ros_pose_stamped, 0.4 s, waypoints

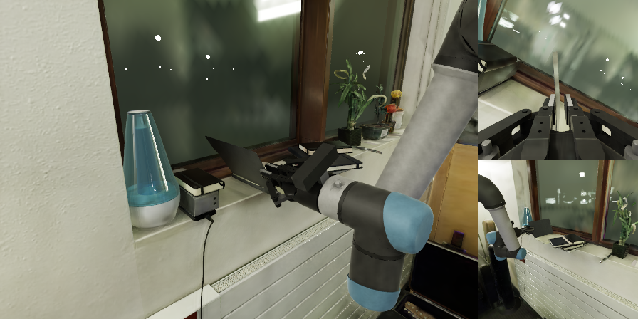R 640 329 79, 100 -5 0, -4 -87 49, 12. Camera 239 743 288, 74 -60 -30, -64 -77 -2
pose: {position: {x: 0.6399, y: 0.3285, z: 0.0792}, orientation: {x: 0.688, y: 0.163, z: 0.679, w: 0.196}}
gripper: {position: 0.0119}

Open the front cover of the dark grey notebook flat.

pose: {position: {x: 0.6409, y: 0.3530, z: 0.0545}, orientation: {x: 0.654, y: 0.269, z: 0.640, w: 0.301}}
gripper: {position: 0.0220}
